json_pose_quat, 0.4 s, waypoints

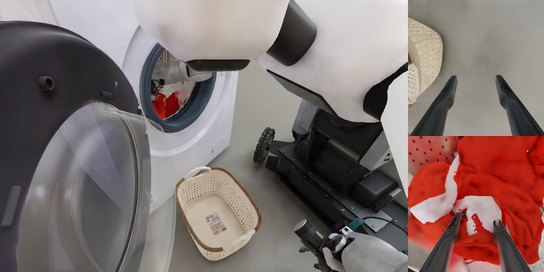R 236 -482 345, 18 -31 -93, 3 -95 32, 31. L -5 174 196, -4 -31 -95, -32 91 -28, 41. Camera 320 233 738, -34 -71 -62, -90 44 0
{"right": {"position": [0.236, -0.482, 0.345], "rotation": [0.158, 0.983, 0.028, 0.089], "gripper": 0.031}, "left": {"position": [-0.005, 0.174, 0.196], "rotation": [0.045, 0.158, -0.975, 0.149], "gripper": 0.041}}

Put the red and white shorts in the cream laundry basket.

{"right": {"position": [0.233, -0.484, 0.358], "rotation": [0.167, 0.983, 0.023, 0.074], "gripper": 0.000}, "left": {"position": [-0.006, 0.174, 0.196], "rotation": [0.044, 0.158, -0.975, 0.149]}}
